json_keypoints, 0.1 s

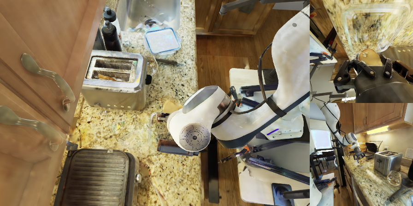R 447 81 104, 9 -51 -85, 100 0 10, 80. Camera 494 400 828, 4 -46 -89, -100 -9 0
{"arm": {"points": [436.2, 142.3, 206.4, 396.8, 80.6, 99.0, 496.5, 80.9, 108.9]}}

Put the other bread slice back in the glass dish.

{"arm": {"points": [448.7, 145.4, 203.9, 407.8, 83.5, 97.0, 507.7, 81.3, 107.2]}}
